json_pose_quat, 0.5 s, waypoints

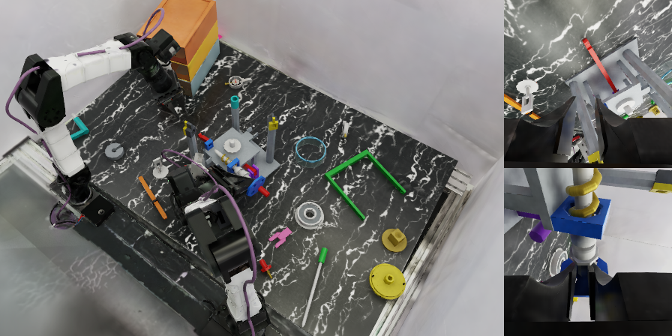R 285 -81 114, 95 -13 -27, 26 -5 96, 16. L 339 208 147, 28 -17 -94, 78 -53 33, 24. Camera -167 -423 1105, 42 31 -85, 60 -80 1
{"right": {"position": [0.285, -0.081, 0.114], "rotation": [0.453, 0.604, 0.519, 0.400], "gripper": 0.016}, "left": {"position": [0.339, 0.208, 0.147], "rotation": [0.145, 0.871, 0.463, 0.084], "gripper": 0.024}}

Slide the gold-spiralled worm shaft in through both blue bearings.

{"right": {"position": [0.287, -0.067, 0.115], "rotation": [0.463, 0.604, 0.514, 0.397], "gripper": 0.000}, "left": {"position": [0.339, 0.208, 0.148], "rotation": [0.143, 0.869, 0.465, 0.083]}}
